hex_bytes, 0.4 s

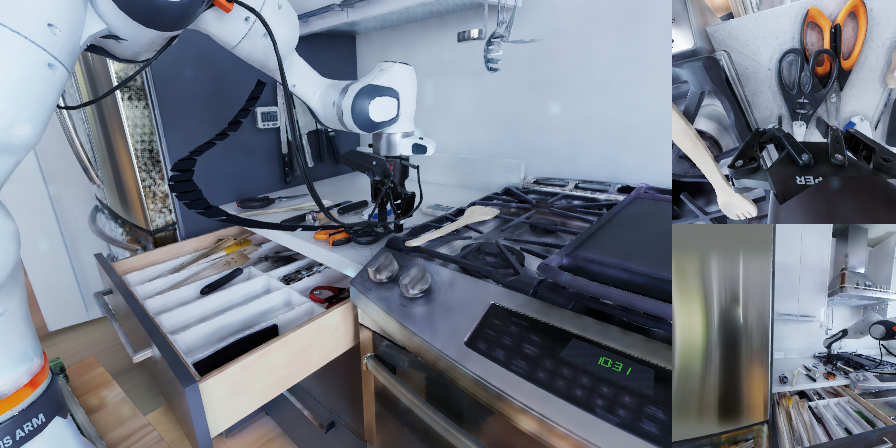R 108 298 806, -4 100 5, -44 -6 89, 63. Camera 318, -2 34 94, 100 6 0

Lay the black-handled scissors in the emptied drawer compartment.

8028028158028067F84AB
